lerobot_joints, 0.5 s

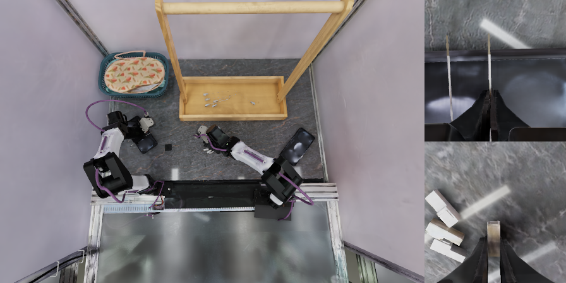R joints 51 107 64 -20 -6 -13, 239 16 18, 19 44 -88, 91 -41 0, 8. L joints 27 90 48 -41 29 74, 259 380 26, 31 -38 -87, -75 -66 1, 0. Camera 47 10 1004, 21 2 -98, 9 -100 0
{"right_j1.pos": 50.5, "right_j2.pos": 107.3, "right_j3.pos": 64.3, "right_j4.pos": -19.6, "right_j5.pos": -6.3, "right_j6.pos": -13.3, "right_grip.pos": 9, "left_j1.pos": 27.3, "left_j2.pos": 89.9, "left_j3.pos": 48.1, "left_j4.pos": -40.7, "left_j5.pos": 28.6, "left_j6.pos": 74.2, "left_grip.pos": 0}

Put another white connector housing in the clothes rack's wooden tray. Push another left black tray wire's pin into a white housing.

{"right_j1.pos": 46.9, "right_j2.pos": 94.7, "right_j3.pos": 61.1, "right_j4.pos": -18.7, "right_j5.pos": -19.6, "right_j6.pos": -48.4, "right_grip.pos": 0, "left_j1.pos": 13.6, "left_j2.pos": 67.9, "left_j3.pos": 45.0, "left_j4.pos": -44.4, "left_j5.pos": 26.2, "left_j6.pos": 51.5, "left_grip.pos": 0}
